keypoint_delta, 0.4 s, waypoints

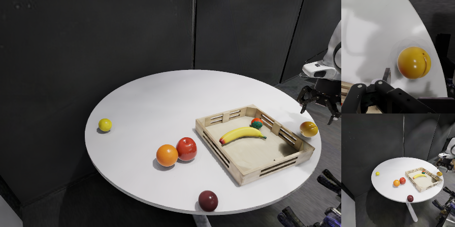R 512 449 606, 1 100 0, 59 -1 -81, 88. Camera 531, -2 56 83, 100 3 0

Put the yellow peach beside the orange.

R497545503498500500495500497
